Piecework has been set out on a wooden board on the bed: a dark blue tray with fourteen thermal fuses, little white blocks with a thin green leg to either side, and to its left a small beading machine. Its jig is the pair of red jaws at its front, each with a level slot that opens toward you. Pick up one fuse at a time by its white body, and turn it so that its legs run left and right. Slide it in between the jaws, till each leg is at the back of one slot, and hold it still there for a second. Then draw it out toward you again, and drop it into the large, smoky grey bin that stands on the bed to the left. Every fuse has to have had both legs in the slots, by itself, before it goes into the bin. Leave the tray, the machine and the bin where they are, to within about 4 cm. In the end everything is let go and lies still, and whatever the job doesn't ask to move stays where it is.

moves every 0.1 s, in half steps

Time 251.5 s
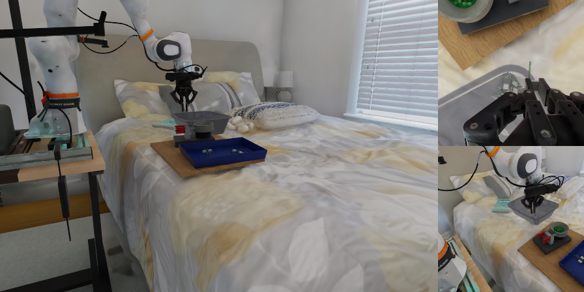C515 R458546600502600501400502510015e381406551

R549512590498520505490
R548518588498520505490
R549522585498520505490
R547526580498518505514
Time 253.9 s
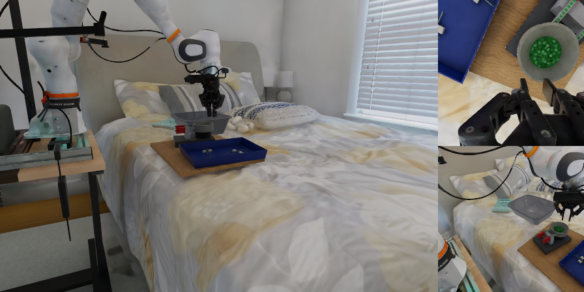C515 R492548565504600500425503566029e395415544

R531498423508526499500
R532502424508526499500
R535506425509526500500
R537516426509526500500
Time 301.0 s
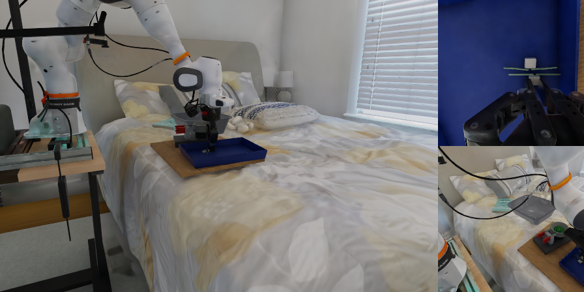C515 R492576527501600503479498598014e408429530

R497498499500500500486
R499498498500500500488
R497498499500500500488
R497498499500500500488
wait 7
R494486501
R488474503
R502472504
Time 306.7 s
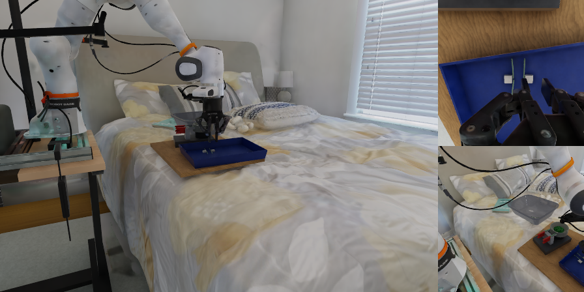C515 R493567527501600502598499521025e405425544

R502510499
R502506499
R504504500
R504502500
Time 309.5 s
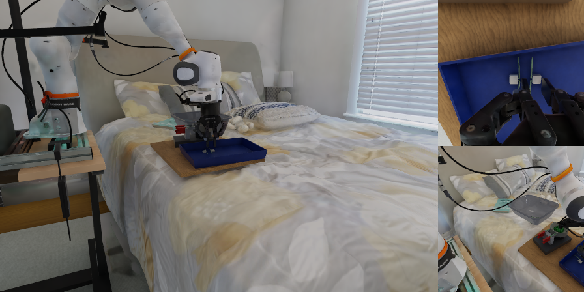C515 R491571525501600501598498522025e406426545

R506502504
R506500504
R506500504
R508500503
R504502500
R504502498
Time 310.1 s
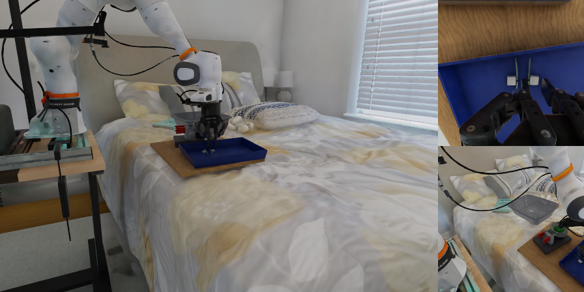C515 R492571526502600502598498522025e407427544

hold
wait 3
R501502502
R503504501
R502504499
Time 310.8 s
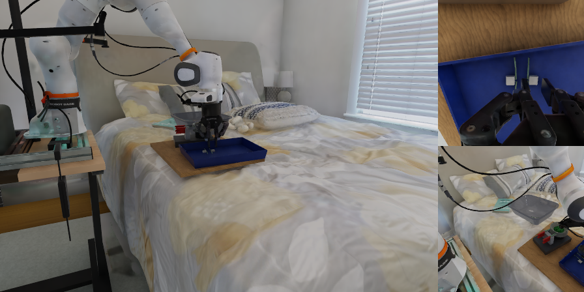C515 R493571526502600502598498522025e407427544

hold
hold
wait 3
R500508500
R500514500
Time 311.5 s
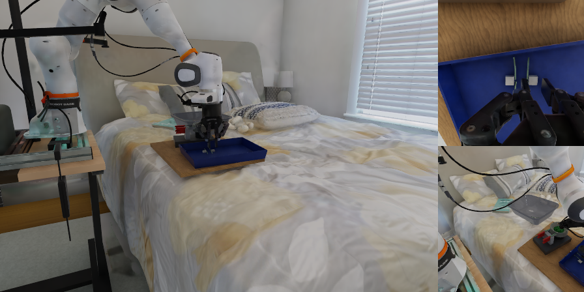C515 R493572525502600502598498522025e407428544

R501518502
R501516502
R503516501
R504516500
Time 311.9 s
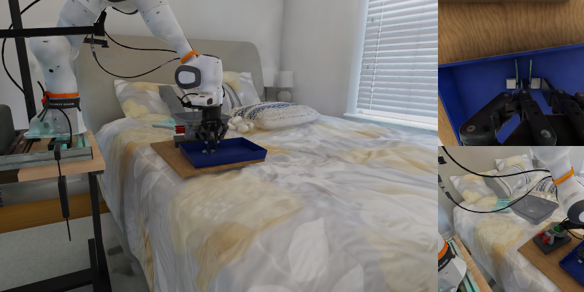C515 R492574526501600502598499522025e408429544

R504516500
R504512500
R504508500
R504504500
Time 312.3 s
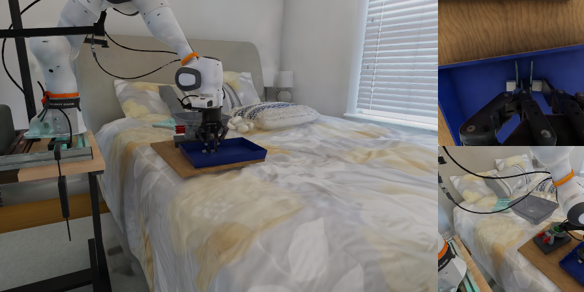C515 R492576526501600502598499522025e409430544

R504502500
hold
hold
hold
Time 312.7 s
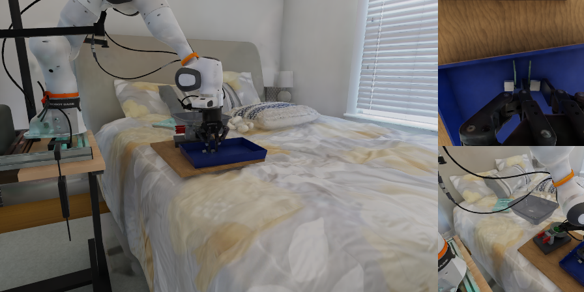C515 R493576526502600502598498522025e409430544

hold
R500500500500500500475
R498500501500500500475
R498500501501500502479
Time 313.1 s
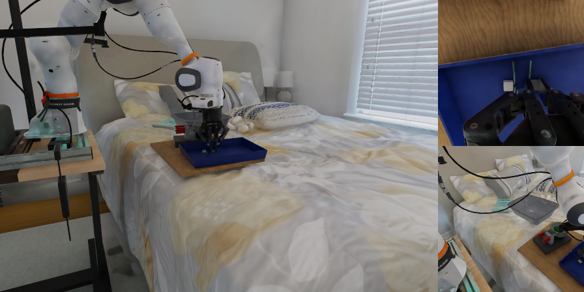C515 R493576526502600502598498522015e409430544

R497500499501500502485
R497500499501500502485
R497500499501500502485
R487488501
R479476503
R479458503
R479440503
R479410503
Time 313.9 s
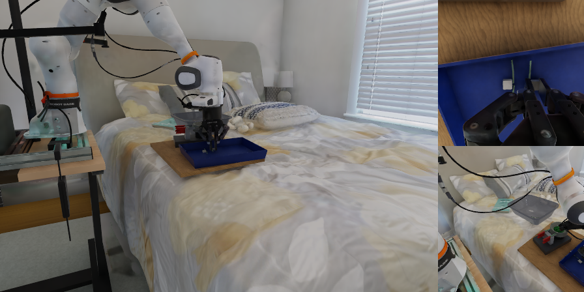C515 R494573526503600503598497521015e408429544

R477388502
R475404498498460501490
R471432498496418500490
R468462497494388501490
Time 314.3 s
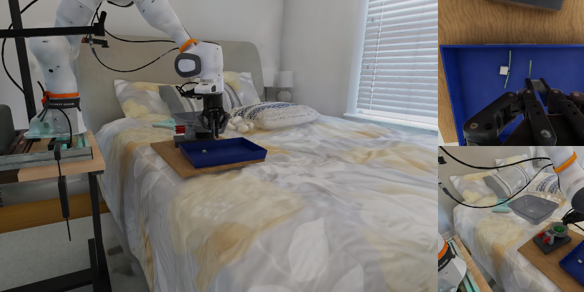C515 R494562526504600504590495543016e403423542

R468482497494374501490
R472488497494368501490
R477488497493366499490
R481484497493364499490
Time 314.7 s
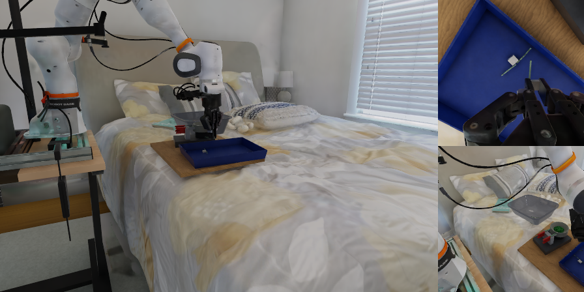C515 R493563526502600504544496590016e402422537

R483482497494364496490
R483482497494364496490
R485482496494364496490
R465482500494390496490
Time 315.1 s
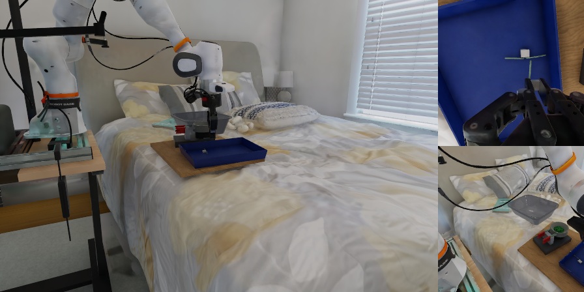C515 R493562526502600505478496597016e402421532

R445480505495416498490
R423480510493432499490
R412478513492438497490
R406476516493440494490
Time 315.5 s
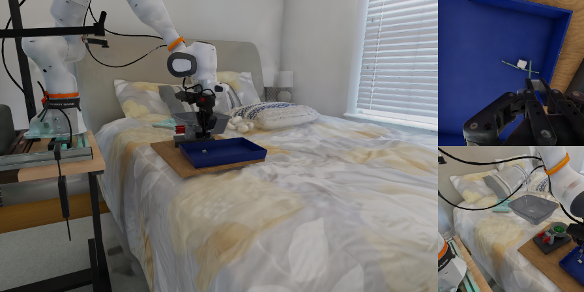C515 R485563528500600505445496583016e398419530

R402474515493440494490
R401472514493440494490
R400472512493440494490
R402472511493442494490
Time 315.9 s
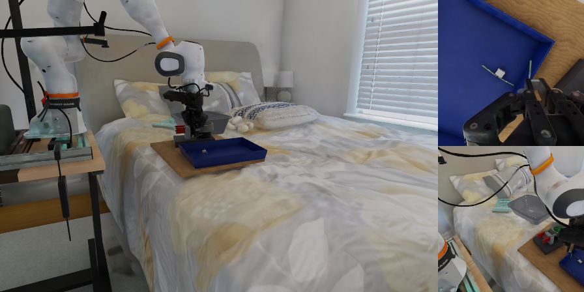C515 R473562532500600505423497564016e392413529

R402474511493442494490
R402474511493442494490
R404474510493440494490
R404474510493440494490
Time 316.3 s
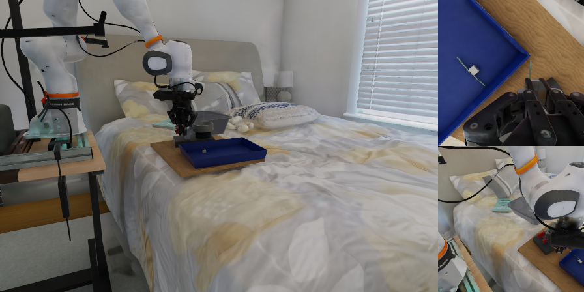C515 R461561534500600505408498539016e386409530

R406474509493440494490
R408476515492442492490
R410476520492442492490
R423480534492440492490
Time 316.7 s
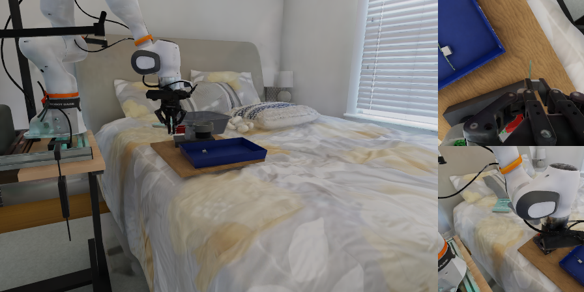C515 R449560538499600505401499511016e380405531

R433482545492440492490
R451486557492444492490
R463490560492450492490
R476490544495464494490
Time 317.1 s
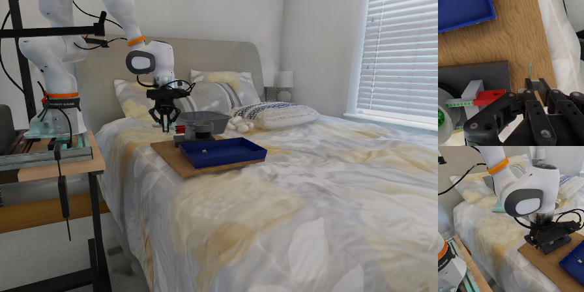C515 R443560547499600504401500485016e377403534

R487490541495478494490
R497492537495488494490
R501492537493494494490
R502494534496496495490
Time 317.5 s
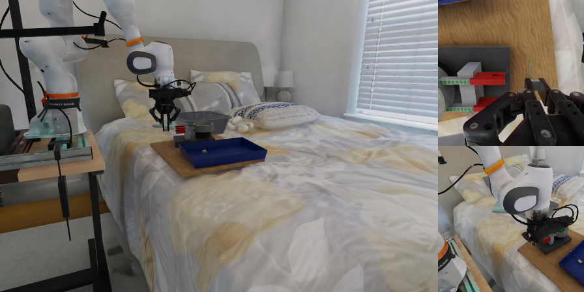C515 R442561553500600504402501478016e377403536

R511494524496500495490
R516496512496500495490
R523496507496502495490
R526498504
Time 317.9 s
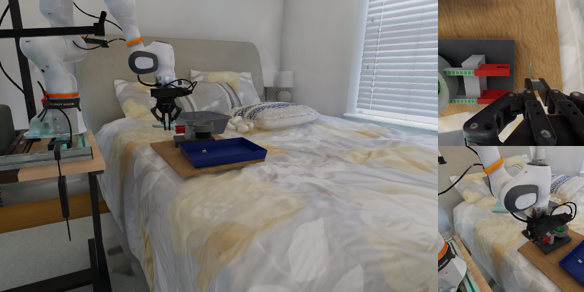C515 R443560555501600504403501478016e377403536

R521500504
R514500502
R510500502
R504500500
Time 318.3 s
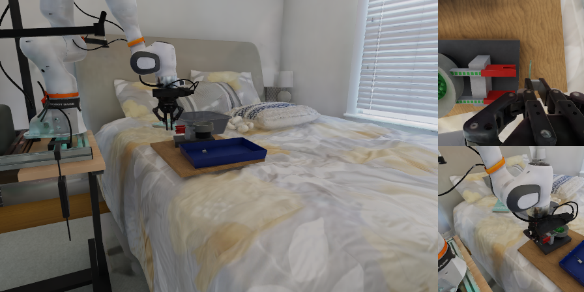C515 R445560556501600504402502478016e378404536

R504498500
R507500501
R509502505
R509502505
